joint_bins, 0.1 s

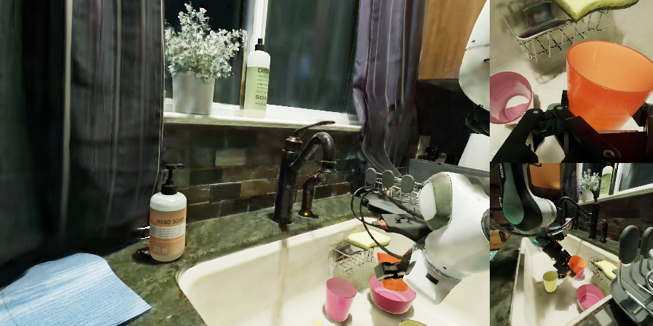R joints 1 23 -1 -152 -142 139 -10, 423 -76 -85, 58 -42 -70, -52 -85 7, 66. Camera 130 603 291, 82 -55 -18, -54 -84 9

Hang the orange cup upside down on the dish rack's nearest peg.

125 119 129 121 119 124 142 78
